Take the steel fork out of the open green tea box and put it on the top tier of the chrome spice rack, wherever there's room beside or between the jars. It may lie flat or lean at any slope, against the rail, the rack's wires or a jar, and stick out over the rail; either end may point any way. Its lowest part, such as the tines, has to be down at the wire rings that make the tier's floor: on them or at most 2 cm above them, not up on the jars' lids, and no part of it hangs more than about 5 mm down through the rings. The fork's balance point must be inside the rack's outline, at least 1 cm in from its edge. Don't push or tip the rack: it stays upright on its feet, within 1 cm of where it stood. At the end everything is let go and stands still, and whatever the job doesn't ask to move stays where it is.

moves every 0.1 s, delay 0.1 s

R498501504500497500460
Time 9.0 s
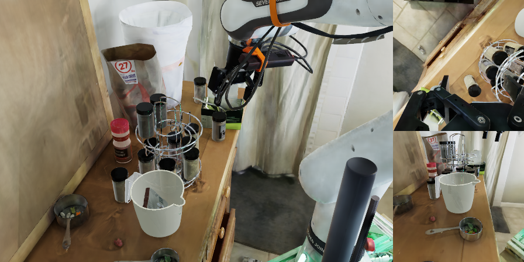C536 R523645477484599498414485452087e595555379

R497501508501494499460
R492502520501486499460
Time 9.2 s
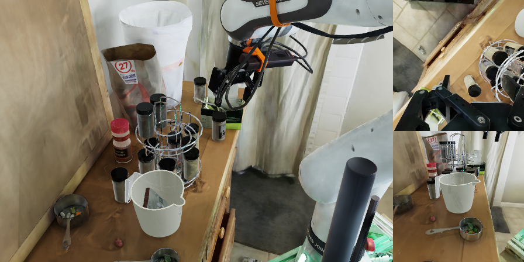C536 R523645477484599498414485451078e595555379

R488503531502478498468
R483504545503471497479
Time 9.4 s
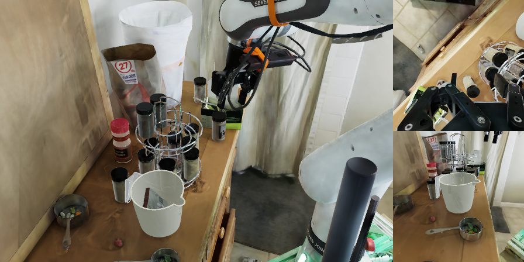C536 R522646478484599497417485446058e594554381

R480506554504466496489
R477508559504463495500
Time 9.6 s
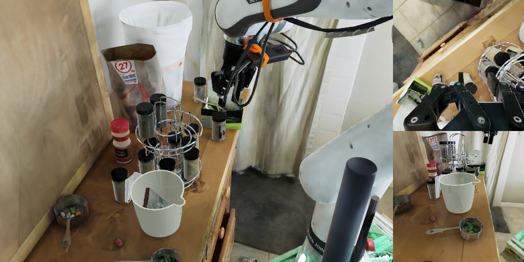C536 R521646483485599496426487434042e592552386

R476508561504462495500
R476508562504462495500
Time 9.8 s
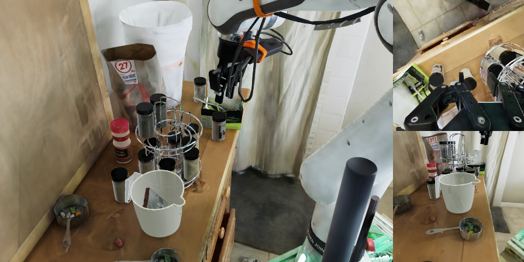C536 R518647490488599496439489421041e588550394

R476507562504462495500
R477507562505461495500
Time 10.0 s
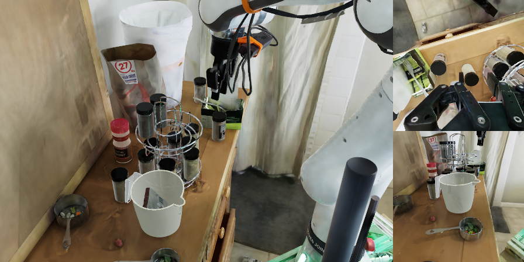C536 R515648497491599495455492411041e583549403

R477506562505461495500
R477506560505461495500
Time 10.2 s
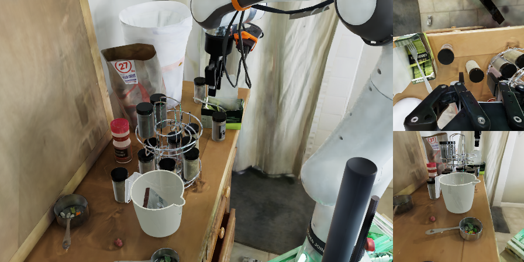C536 R512650504493600496473494404041e578549410

R478506559505462495500
R479508558504468496500
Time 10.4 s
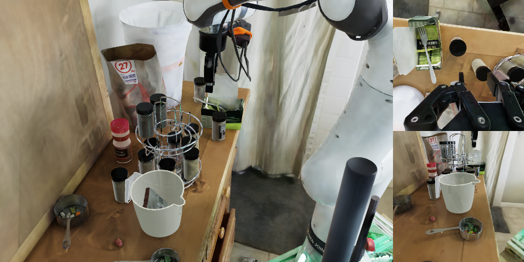C536 R509651512496600497492496400041e573550416

R480509556504474496500
R481512553503484497500
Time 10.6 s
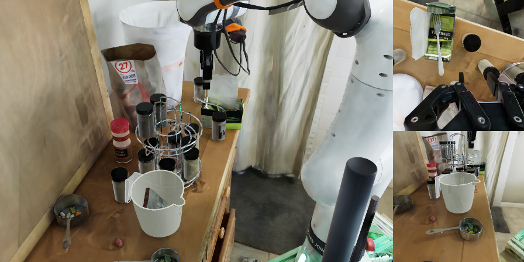C536 R506652518498600498508498400041e569552422

R483514549503491498500
R486511540502495498500
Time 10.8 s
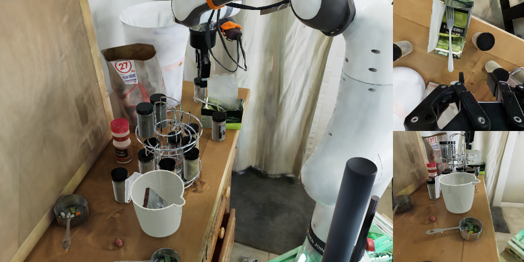C536 R504654524499600498515498401041e565554427

R490508533502497499500
R494503523502498499500
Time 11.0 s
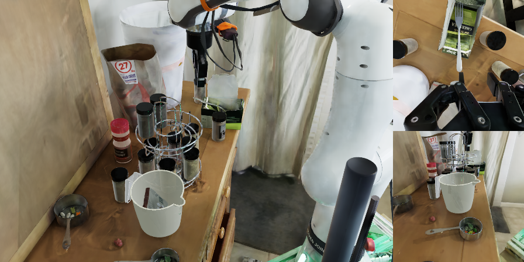C536 R502657529500600498517498401041e562556431

R497499516
R499496512
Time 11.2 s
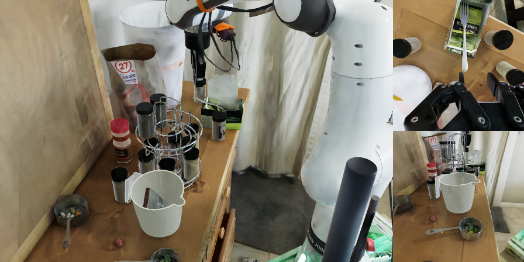C536 R501658531500600498517498402041e560557434

R500495509
R501495508
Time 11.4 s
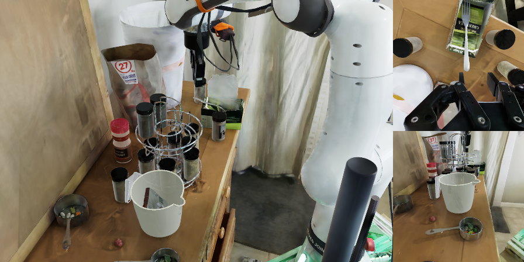C536 R500658532500600499518499402041e560557434

R501497506
R501499504
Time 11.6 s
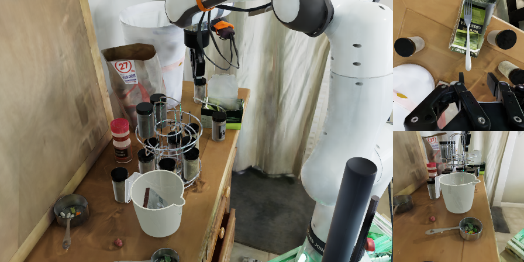C536 R500657533500600499518499402041e560557434

R500500502
R500501501
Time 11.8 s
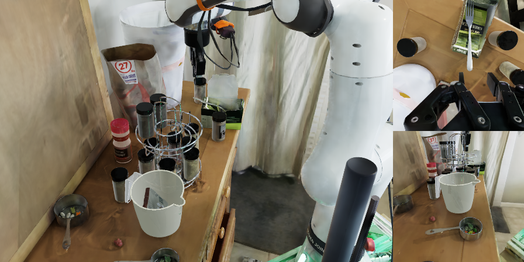C536 R501657534500600500518500402041e560557434

hold
hold
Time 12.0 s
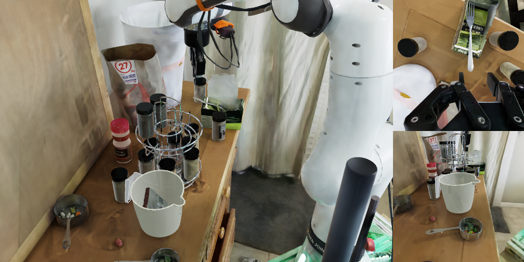C536 R501657534500600500519500402041e560558435

hold
hold
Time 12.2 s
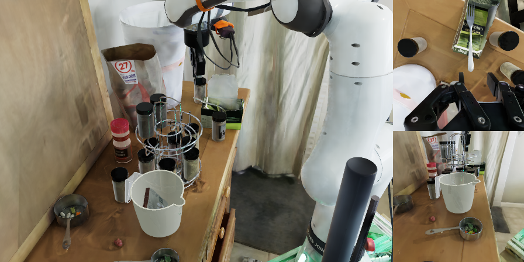C536 R500657534500600500519500402041e559558435

hold
R500505499500501500500
R501511499500503500500
R501525498500505500500
R501537499500508500500
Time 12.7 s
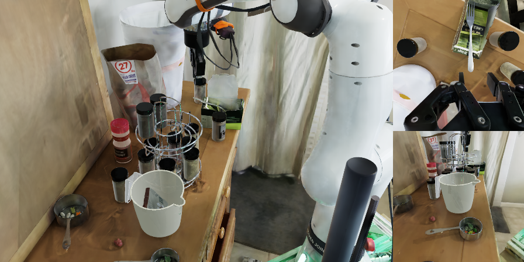C536 R501658534501600500518499402041e559558435

R500543499501507501500
R500543499501505501500
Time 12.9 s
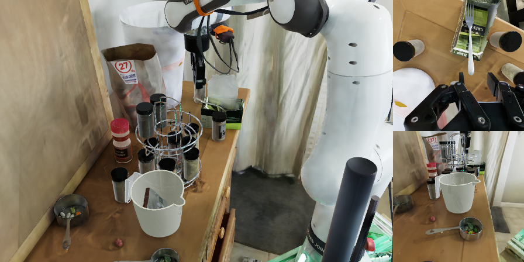C536 R501663534501600499516499401041e558559437

R500537498501504501500
R499531498501503502500
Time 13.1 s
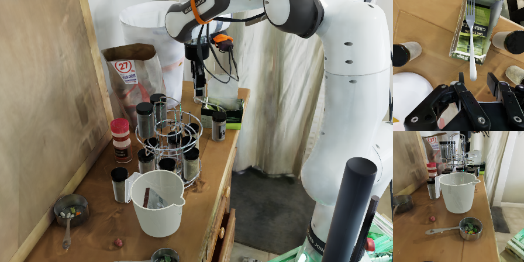C536 R501669534502600499515499401041e557560438

R499522498501503502500
R499515498501503502500
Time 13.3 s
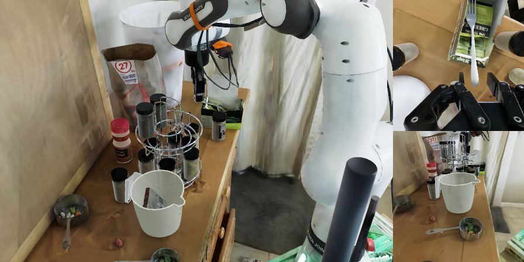C536 R501674534502600499515498401041e556561440

R499508498501503502500
R499504498501503502500
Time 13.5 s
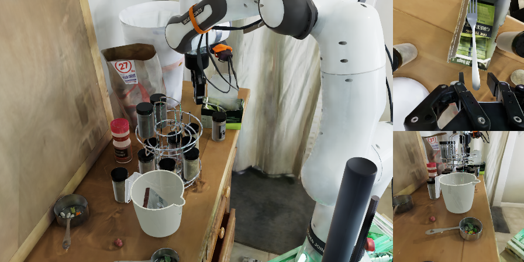C536 R501676534502600499515498401041e555562440

R499502498501503502460
R499502498501503502460
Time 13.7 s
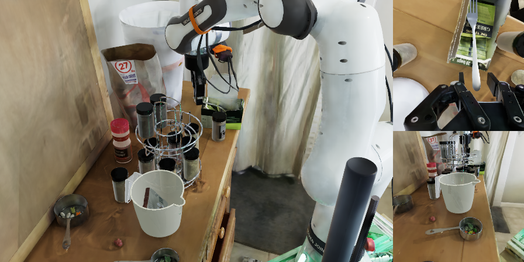C536 R501676534502600499515498401039e555562441

R499502498501503502462
R499502498501503502473
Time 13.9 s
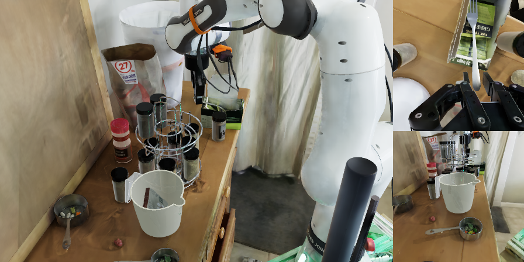C536 R501676535502600499515498401022e555562441

R499502497501503502483
R500502497501502502489
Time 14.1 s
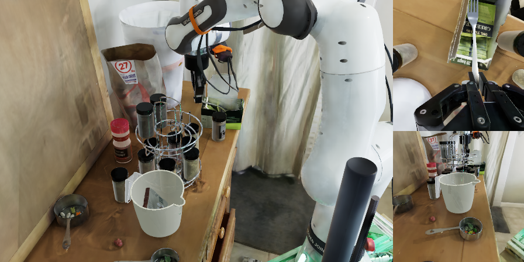C536 R501676535502600499513499401011e555562441

R500502496500501502489
R500502496500501502489
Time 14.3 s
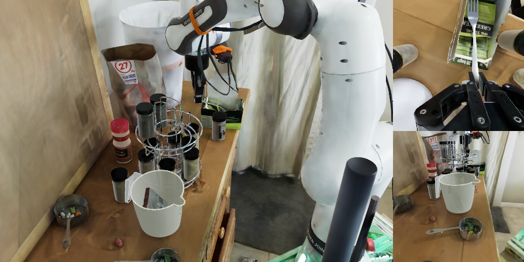C536 R501676535501600500512500401011e555562440

R500501496
R500501496
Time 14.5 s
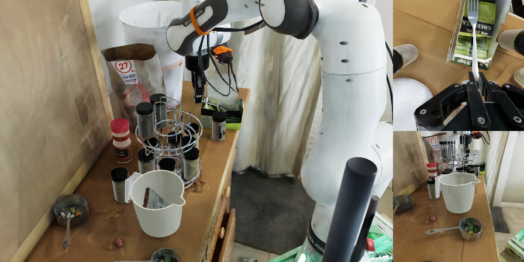C536 R501676535500600501512501401011e556561440

R500501496
R500501497
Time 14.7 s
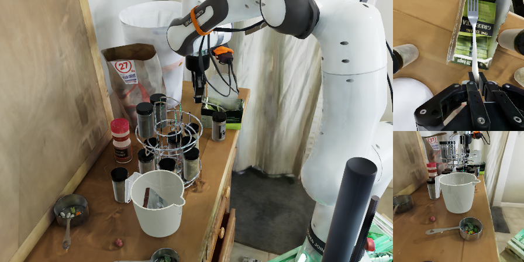C536 R501676535500600501512501401011e556561440

R500501497
R500501497
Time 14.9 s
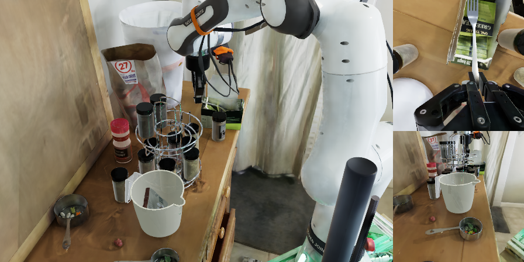C536 R501676535499600501511501401011e556561440

R500501497
R500501497
R500501498
R500501498
R500501498
R500501498
R498499497
R495497496
R488491494
R481486492
R475478491
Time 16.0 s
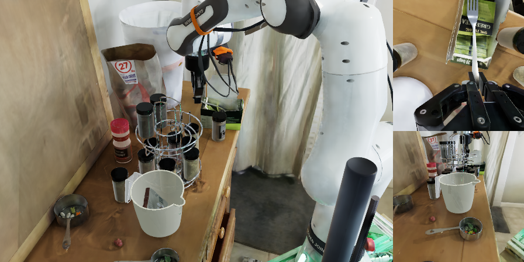C536 R500676534499600500512501401011e556561439

R471470492
R478446493
